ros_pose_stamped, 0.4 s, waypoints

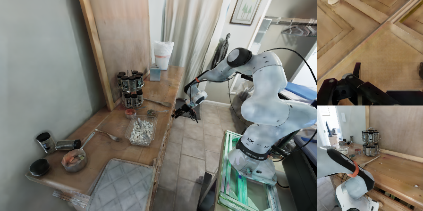R 509 -281 107, 54 50 -68, 7 78 63, 88. Camera 238 599 817, 37 -75 -55, -88 -47 6
pose: {position: {x: 0.5090, y: -0.2814, z: 0.1066}, orientation: {x: 0.125, y: 0.908, z: 0.310, w: 0.253}}
gripper: {position: 0.0876}

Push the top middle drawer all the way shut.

pose: {position: {x: 0.5439, y: -0.2859, z: 0.1062}, orientation: {x: 0.128, y: 0.897, z: 0.325, w: 0.271}}
